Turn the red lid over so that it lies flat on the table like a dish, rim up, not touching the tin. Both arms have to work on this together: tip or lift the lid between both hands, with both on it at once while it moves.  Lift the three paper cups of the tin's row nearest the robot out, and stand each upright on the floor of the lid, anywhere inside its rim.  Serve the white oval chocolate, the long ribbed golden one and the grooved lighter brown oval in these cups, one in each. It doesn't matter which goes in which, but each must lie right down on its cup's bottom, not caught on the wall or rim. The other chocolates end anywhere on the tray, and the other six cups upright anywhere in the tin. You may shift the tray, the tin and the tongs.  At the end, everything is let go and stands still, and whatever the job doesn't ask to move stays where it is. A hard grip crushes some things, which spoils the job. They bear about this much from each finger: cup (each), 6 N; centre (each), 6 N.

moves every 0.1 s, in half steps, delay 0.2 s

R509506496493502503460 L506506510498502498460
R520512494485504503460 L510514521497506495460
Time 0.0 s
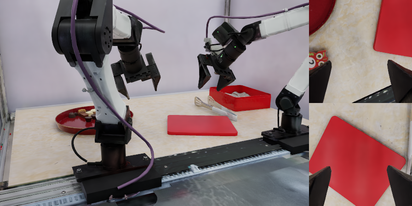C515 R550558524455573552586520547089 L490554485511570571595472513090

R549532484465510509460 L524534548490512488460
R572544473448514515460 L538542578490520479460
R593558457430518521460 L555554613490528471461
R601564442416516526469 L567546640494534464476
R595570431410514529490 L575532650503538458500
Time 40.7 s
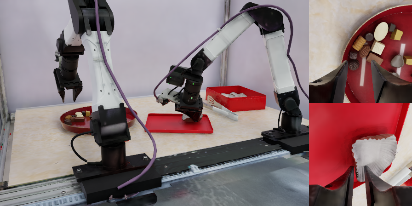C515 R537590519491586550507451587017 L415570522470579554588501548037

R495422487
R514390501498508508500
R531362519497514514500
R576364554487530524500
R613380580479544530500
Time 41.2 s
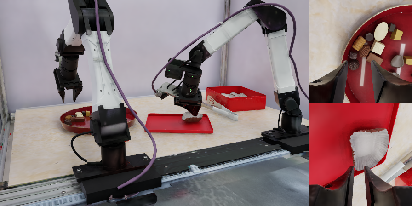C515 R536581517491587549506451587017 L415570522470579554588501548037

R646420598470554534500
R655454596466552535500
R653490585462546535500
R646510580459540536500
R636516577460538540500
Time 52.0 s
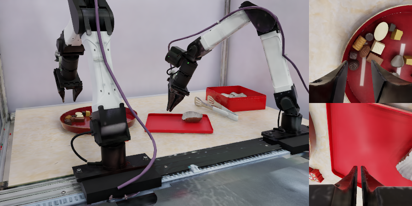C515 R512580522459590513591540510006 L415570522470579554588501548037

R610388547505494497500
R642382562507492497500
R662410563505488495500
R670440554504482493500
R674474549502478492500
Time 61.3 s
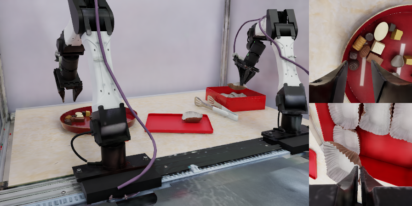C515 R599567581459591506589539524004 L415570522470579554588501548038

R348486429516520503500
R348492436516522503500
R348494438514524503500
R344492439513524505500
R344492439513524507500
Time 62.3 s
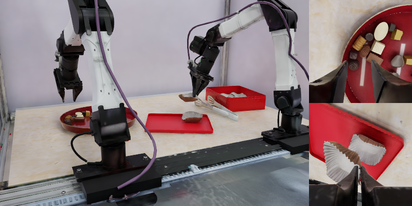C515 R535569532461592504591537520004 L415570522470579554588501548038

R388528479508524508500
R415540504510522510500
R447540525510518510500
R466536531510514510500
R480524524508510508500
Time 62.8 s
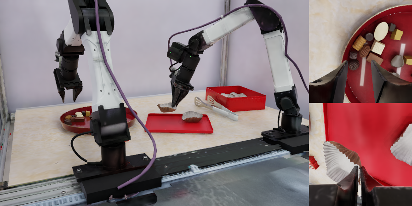C515 R515576519462592506592537513004 L415570522470579554588501548038

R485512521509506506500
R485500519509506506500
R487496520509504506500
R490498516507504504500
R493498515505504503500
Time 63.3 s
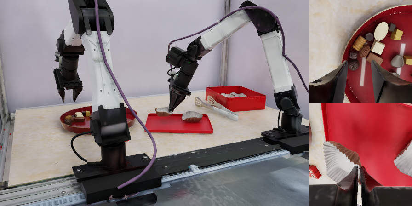C515 R513580520461591509592538510004 L415570522470579554588501548038

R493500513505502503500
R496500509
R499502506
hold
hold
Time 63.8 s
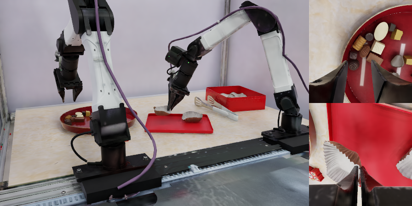C515 R512580522459590512591540510004 L415570522470579554588501548038

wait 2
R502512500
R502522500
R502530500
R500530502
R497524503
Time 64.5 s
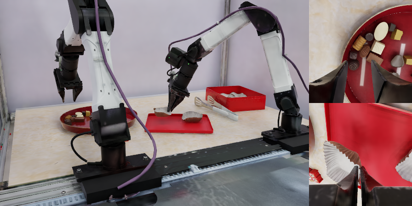C515 R512582522459590512591540510004 L415570522470579554588501548038

R495520505
R495516505
R495514503
R497508503
R497502503
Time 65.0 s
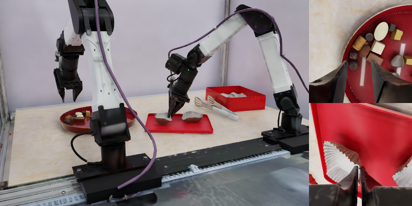C515 R512588522460591512591539510004 L415570522470579554588501548038

R497500503
hold
hold
hold
R500498502500500500514
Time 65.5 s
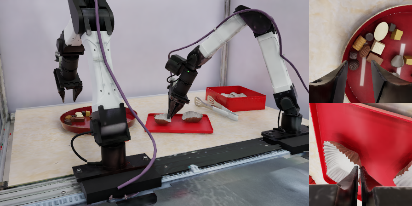C515 R512588522459590512591540510004 L415570522470579554588501548038

R500498500500500500514
R500498500500500500511
hold
hold
hold
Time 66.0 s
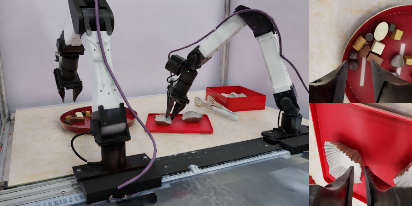C515 R512588522459590512591540510017 L415570522470579554588501548038

R504484501
R508470502
R512448501
R514424501
R524380511
R532342523505498507500
R571342549507494508500
R611362564505492505500
R648406570504488501500
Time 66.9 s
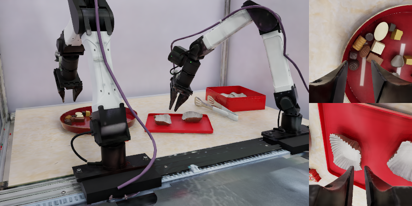C515 R515580523461591512592538508017 L415570522470579554588501548038

R661438570503486497500
R662464563502480498500
R660482556500476498500
R659492552500474498500
R654492553502472500500
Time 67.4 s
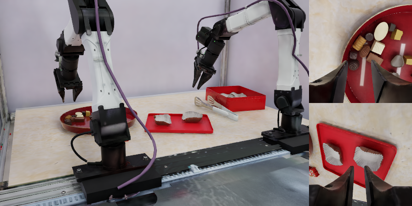C515 R540562544459589520591540507017 L415570522470579554588501548038

R650492554503472503500
R644490561503472505500
R636504569505472505500
R632518570505470507500
R608538557505472507500
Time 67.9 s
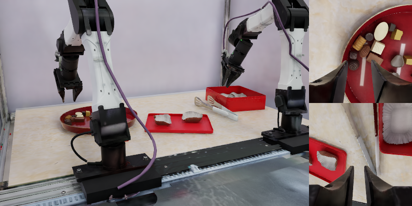C515 R577563561461590519592538511017 L415570522470579554588501548038

R587548550504472509500
R537554537506476510500
R495554530506478510500
R468540524508484508500
R459530520508488508500
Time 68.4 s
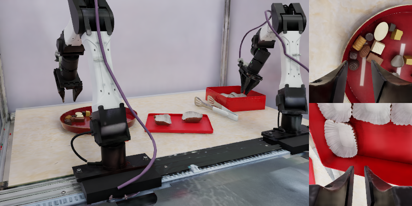C515 R600574572460590516591538516017 L415570522470579554588501548038

R462516512506492510500
R470508504504494509500
R478502499502496509500
R480498496500496508500
R479496493498496508500
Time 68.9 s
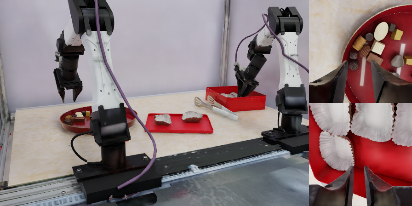C515 R597581576459589517590537522017 L415570522470579554588501548038

R479494493498496508500
R481494494498496508500
R485496495499498506500
R491498494
R497500495
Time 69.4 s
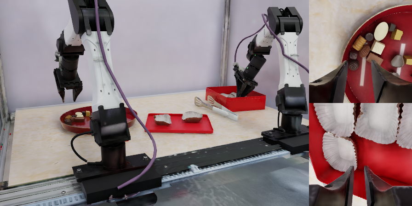C515 R596580576456588517589539523017 L415570522470579554588501548038

hold
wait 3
R496502499
R490506498
R486514497
R484518498
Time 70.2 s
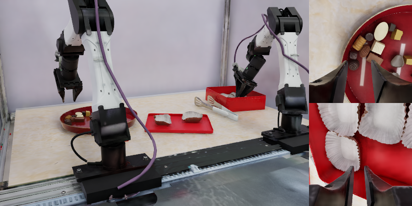C515 R595581575455588516588541523017 L415570522470579554588501548038

R485524503
R487528505
R488528508
R490528510
R495520511
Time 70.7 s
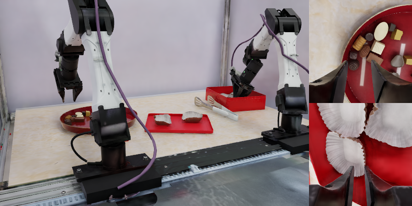C515 R591585572454588514588542523017 L415570522470579554588501548038

R501514513
R504512511
R506510510
R507510508
R505510505
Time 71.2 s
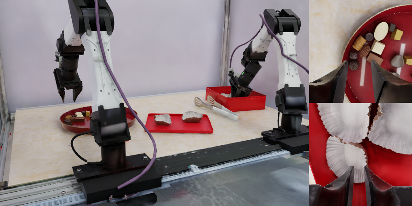C515 R589587573454587516588542524017 L415570522470579554588501548038

R505508503
R505504503
R503500503
hold
hold
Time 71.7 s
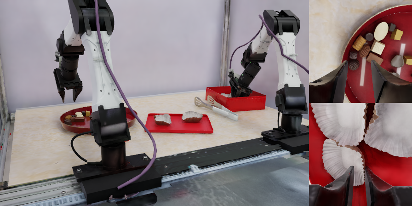C515 R590588573455588516588541524017 L415570522470579554588501548038

hold
hold
R500498500500500500489
R500498500500498500489
R500498500500500500493
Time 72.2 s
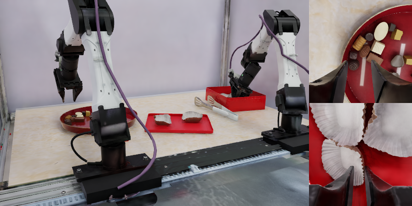C515 R590588574456588517588540523015 L415570522470579554588501548038

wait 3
R508494502
R513490505
R515478507
R514466509
R510440512
R506420511
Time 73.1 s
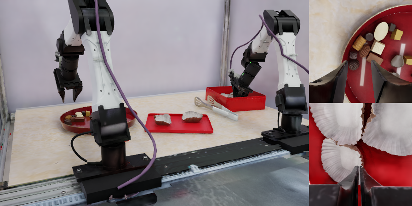C515 R590588574456588516589540523002 L415570522470579554588501548038

R502390509
R501368506
R482366480500488502500
R465374453500478502500
R425416403498456502500
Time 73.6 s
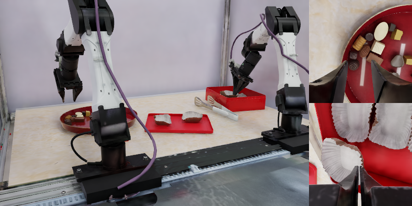C515 R591574579456588517589540523002 L415570522470579554588501548038

R392452369498438502500
R371478351500426502500
R370498338498422502500
R377502346499422504500
R381502355501424504500
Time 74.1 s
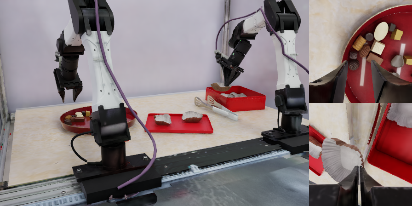C515 R574565562454589502579539547002 L415570522470579554588501548038

R382500357503426507500
R382500357503426507500
R382500359503426507500
R381500363502426509500
R393510380500432508500
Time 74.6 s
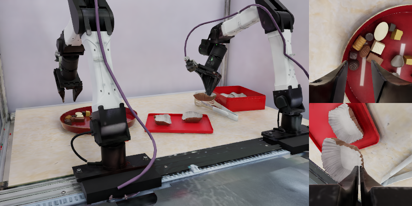C515 R551568536459589480551540576002 L415570522470579554588501548038

R401518400501438506500
R430540435501458506500
R453554461501476506500
R476554487500490508500
R488554497499496506500
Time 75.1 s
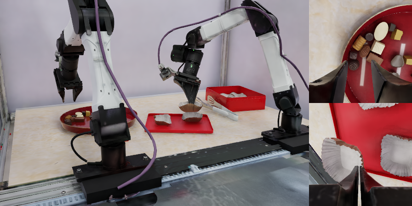C515 R531572512471589465514540590002 L415570522470579554588501548038

R494536499499496506500
R494520499499496506500
R497508497499496506500
R499504496
R501504494
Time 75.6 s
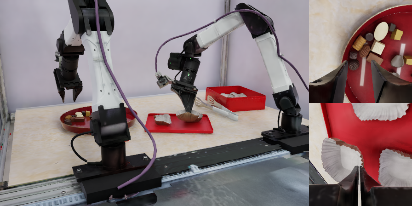C515 R528580511471589465510540591002 L415570522470579554588501548038

R502504492
R501502494
R501500496
hold
hold
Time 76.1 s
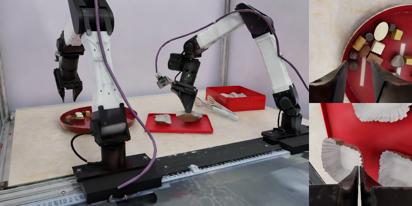C515 R528580510470588464509540591002 L415570522470579554588501548038

hold
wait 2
R502510500
R500522500
R500528500
R498530502
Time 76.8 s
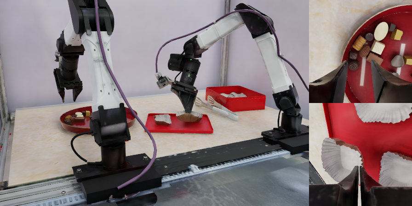C515 R528581510469588463508541591002 L415570522470579554588501548038

R497530503
R497530503
R497526503
R497524503
R497516503
